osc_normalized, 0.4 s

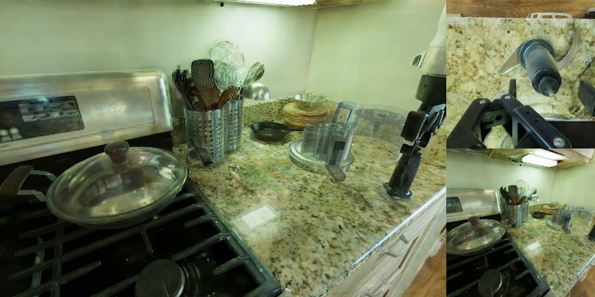R 390 -105 130, 1 -1 -100, -4 100 -1, 70. Camera 199 506 366, 78 -42 -45, -48 -88 -1

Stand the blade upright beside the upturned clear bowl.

[-0.003, -0.002, -0.052, 0.000, 0.000, 0.000, -0.59]
